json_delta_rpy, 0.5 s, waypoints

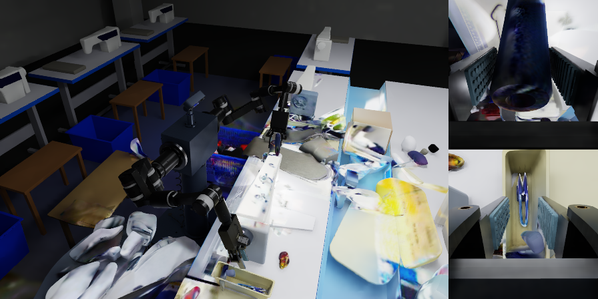R 632 -570 175, 34 4 -94, 10 -100 -1, 30. L 479 200 207, 6 -49 -87, 99 12 0, 50. Base. Camera 947 -1356 1285, -37 74 -56, 89 45 0

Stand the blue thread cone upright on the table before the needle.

{"right": {"position": {"x": 0.0, "y": 0.2, "z": 0.0}, "rotation": {"roll": 0.0, "pitch": 0.0, "yaw": 0.1}, "grip": 0.36}, "left": {"position": {"x": -34.6, "y": 6.3, "z": 22.5}, "rotation": {"roll": 0.0, "pitch": -0.1, "yaw": -0.4}, "grip": 0.53}, "base": {"forward": 0.0, "left": 0.0, "turn_left": 0.1}}
